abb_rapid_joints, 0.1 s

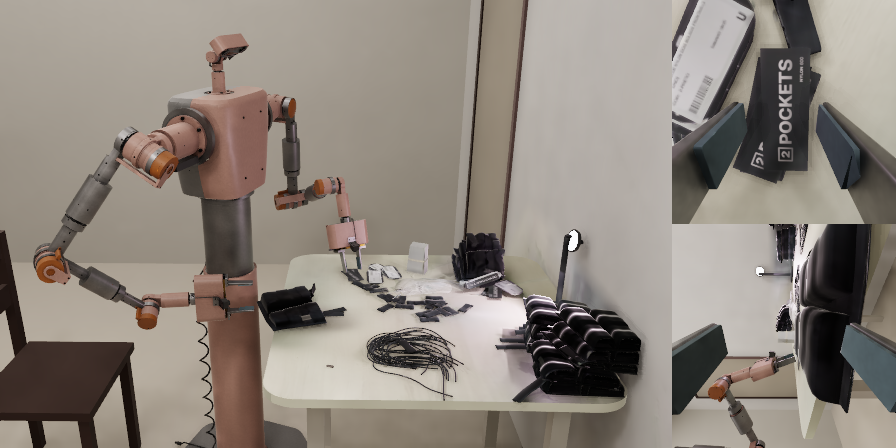R joints 61 -65 -130 -85 27 -46 69, 162 -176 68, 89 46 0, 0 -1 -100, 78. L joints -87 -81 136 -123 -3 94 -4, 361 205 33, 24 -23 -94, -69 -72 0, 49. Camera 990 -1676 917, -32 88 -34, 94 34 0
T_ROB_R: MoveAbsJ [61.3,-64.8,-130.2,-84.8,27.3,-46.5,68.6], vmax, fine, tool0;
T_ROB_R: g_MoveTo 78.0;
T_ROB_L: MoveAbsJ [-86.5,-81.0,135.9,-122.6,-2.7,94.1,-4.2], vmax, fine, tool0;
T_ROB_L: g_MoveTo 48.5;

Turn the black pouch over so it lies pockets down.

T_ROB_R: MoveAbsJ [64.2,-66.7,-131.3,-79.6,26.7,-48.1,69.8], vmax, fine, tool0;
T_ROB_L: MoveAbsJ [-86.8,-81.0,135.8,-122.6,-2.8,94.4,-4.2], vmax, fine, tool0;
T_ROB_L: g_MoveTo 49.1;
